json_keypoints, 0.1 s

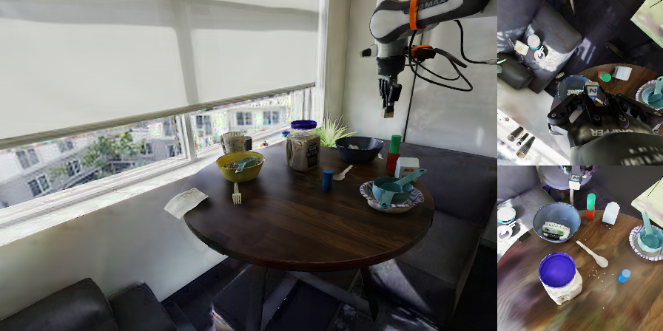R 582 -295 207, -3 -18 -98, -62 78 -12, 31. Camera 295 642 374, 68 -63 -37, -70 -71 -7
{"arm": {"points": [586.1, -273.8, 325.2, 597.9, -315.1, 210.3, 566.7, -275.7, 204.1]}}

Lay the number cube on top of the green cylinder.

{"arm": {"points": [550.6, -254.8, 315.2, 553.4, -280.6, 197.6, 541.2, -264.9, 195.6]}}
